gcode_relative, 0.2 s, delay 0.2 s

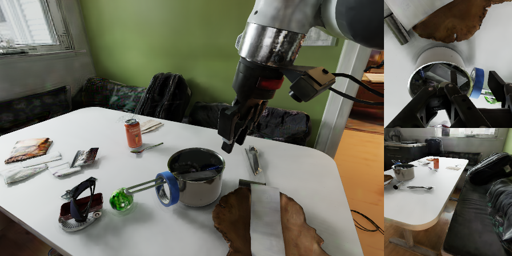R 469 291 245, 21 8 -97, -13 99 5, 45. Camera 254 573 445, 71 -56 -43, -63 -77 -2

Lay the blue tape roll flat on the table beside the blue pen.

G91 G1 X9.6 Y13.8 Z-14.7 A0.7 B-5.0 C-2.6 S44.6
